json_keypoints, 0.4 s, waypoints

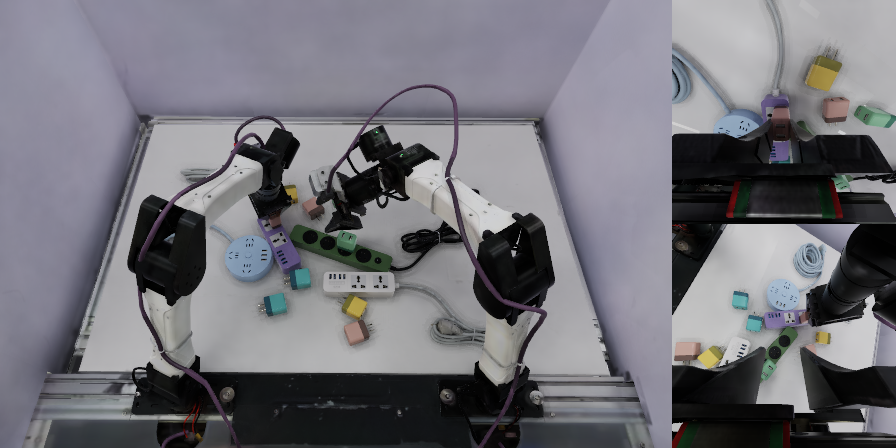R 327 28 173, -14 83 -54, 92 31 24, 55. L 401 158 69, 36 19 -91, 47 -88 0, 27. Camera -162 -4 934, 52 1 -85, 1 -100 -1
{"right": {"points": [343.7, -71.4, 237.8, 292.6, 16.9, 164.3, 361.6, 39.8, 182.0]}, "left": {"points": [358.3, 134.9, 178.8, 412.5, 137.4, 69.3, 390.4, 178.4, 69.2]}}

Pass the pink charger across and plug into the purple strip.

{"right": {"points": [335.9, -70.4, 239.5, 289.3, 17.6, 162.9, 357.3, 39.9, 183.3]}, "left": {"points": [357.6, 135.4, 175.4, 417.1, 127.1, 65.3, 382.0, 191.0, 65.6]}}
